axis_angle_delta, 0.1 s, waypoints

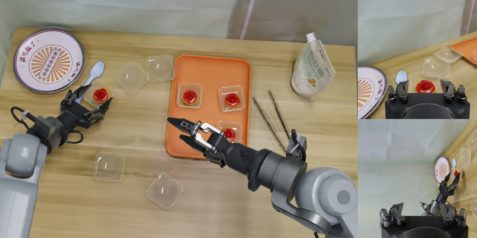R 406 -21 339, 43 84 -33, -15 -29 -94, 79. L 578 194 50, 76 -44 -48, -50 -86 0, 68. Camera 154 -38 1223, 30 2 -96, 5 -100 0

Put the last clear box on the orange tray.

right position: 0.0 0.0 -0.1; rotation: -0.70 0.48 -0.53 0.5; gripper: 8.0
left position: -4.2 -9.2 -0.1; rotation: 0.01 0.02 -1.00 25.1; gripper: 6.6
